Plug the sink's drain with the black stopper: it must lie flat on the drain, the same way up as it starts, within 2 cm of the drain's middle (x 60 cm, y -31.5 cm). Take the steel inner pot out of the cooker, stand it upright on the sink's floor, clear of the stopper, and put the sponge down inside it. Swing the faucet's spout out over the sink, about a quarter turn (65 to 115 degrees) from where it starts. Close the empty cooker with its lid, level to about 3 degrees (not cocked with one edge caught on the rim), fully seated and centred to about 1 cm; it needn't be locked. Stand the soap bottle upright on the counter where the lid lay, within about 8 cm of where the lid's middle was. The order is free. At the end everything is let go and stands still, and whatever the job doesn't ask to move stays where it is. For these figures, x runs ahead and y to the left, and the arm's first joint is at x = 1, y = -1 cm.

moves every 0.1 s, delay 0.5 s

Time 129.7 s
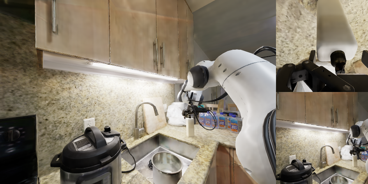C500 R627569490500589545400499501080e588481353

R497459462
R498478472
R498493480
R499503487
R501507491
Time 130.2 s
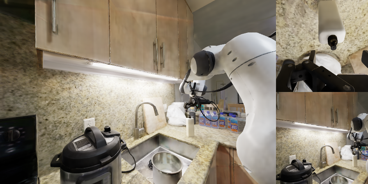C500 R628549481500590545400500501080e587470343

R502506493
R502503494
R502501495
R501499497
R501498498
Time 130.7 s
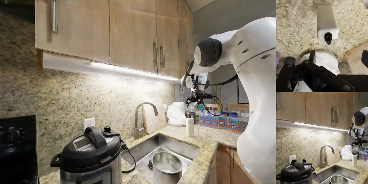C500 R627540474499590544400498500080e587464335

hold
hold
hold
R500501502
R500501502
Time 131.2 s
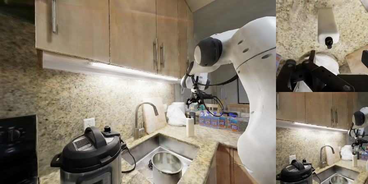C500 R627542472500591542400500500080e586463335

hold
hold
hold
hold
hold
